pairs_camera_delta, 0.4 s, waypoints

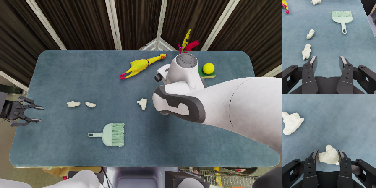R 139 13 793, -2 37 93, 81 -53 24, 39. L -478 94 706, 70 26 67, 1 93 -37, 46. Camera 835, 1 -38 -93

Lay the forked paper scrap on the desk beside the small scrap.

R: position x=-169 y=+3 z=-17 rotation rx=-0.8 ry=+8.7 rz=+20.4 grip=-39 | L: position x=+0 y=+0 z=+0 grip=+1
